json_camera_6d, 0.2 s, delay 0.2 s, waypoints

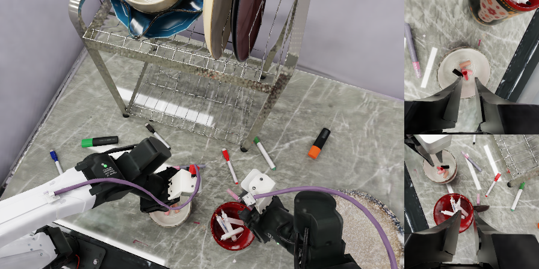R 94 160 573, -60 -28 75, 65 -71 27, 27. L -87 172 663, 56 46 69, 5 81 -58, 28. Camera 760, 0 -34 -94
{"right": {"position": [0.094, 0.160, 0.573], "rotation": [-0.456, -0.650, -0.608, 0.654, -0.708, 0.266], "gripper": 0.027}, "left": {"position": [-0.087, 0.172, 0.663], "rotation": [0.828, -0.360, -0.430, 0.052, 0.812, -0.581], "gripper": 0.028}}

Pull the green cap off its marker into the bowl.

{"right": {"position": [0.133, 0.121, 0.559], "rotation": [-0.456, -0.703, -0.546, 0.649, -0.682, 0.337], "gripper": 0.027}, "left": {"position": [-0.094, 0.164, 0.642], "rotation": [0.819, -0.353, -0.452, 0.038, 0.819, -0.572], "gripper": 0.028}}
